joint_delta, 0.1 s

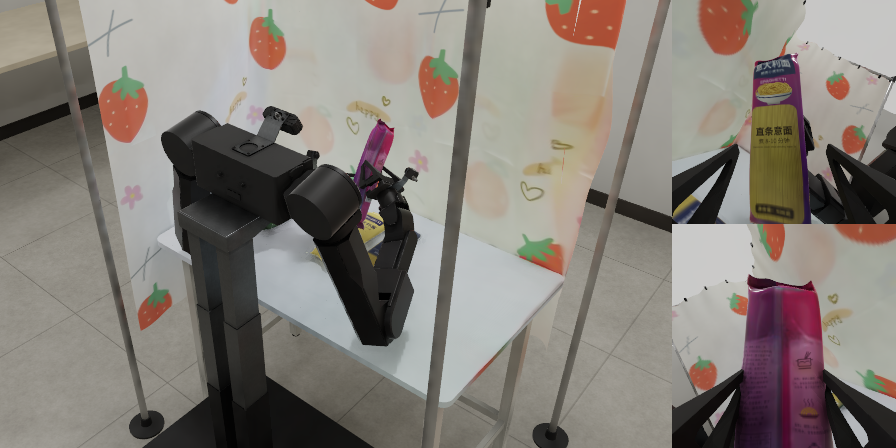R joints -15 11 21 -93 -77 37 22, 423 -11 280, 38 80 46, 84 -8 -54, 77. L joints 10 -19 -23 92 76 -48 -14, 384 50 244, 35 -80 49, -86 -7 50, 99. Camera -909 -1002 1225, 63 53 -56, 64 -76 0

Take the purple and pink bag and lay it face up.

R474477505545488557484460 L523527491435513441512501
